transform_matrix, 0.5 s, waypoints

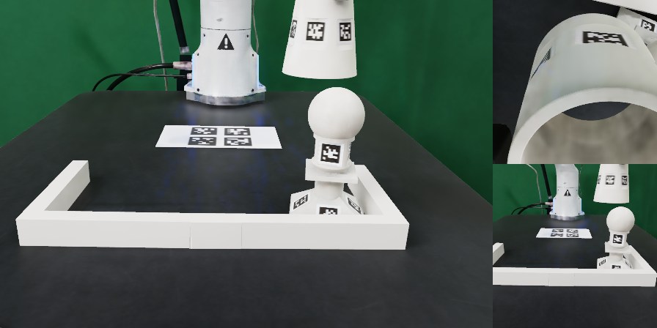R 522 92 251, 1 0 -100, 99 17 1, 64. Camera 1082 -41 249, -93 8 -35, 8 100 3
matrix: -0.172 0.985 0.007 0.522 0.985 0.172 0.003 0.092 0.002 0.008 -1.000 0.251; gripper: 0.064

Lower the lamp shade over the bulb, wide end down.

matrix: -0.172 0.985 0.001 0.591 0.985 0.172 0.000 0.097 0.000 0.001 -1.000 0.251; gripper: 0.023
